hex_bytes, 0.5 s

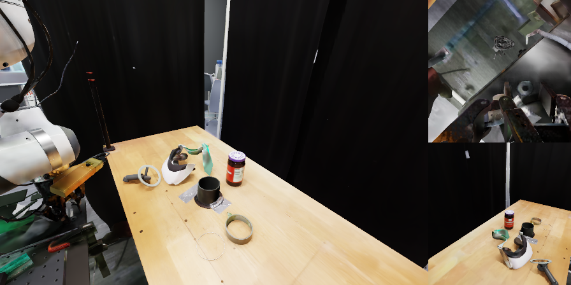R -428 478 388, 4 100 1, -14 1 -99, 37. Camera 480, 2 46 89, 100 -4 0

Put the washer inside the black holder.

7F57FE7FE800800800936
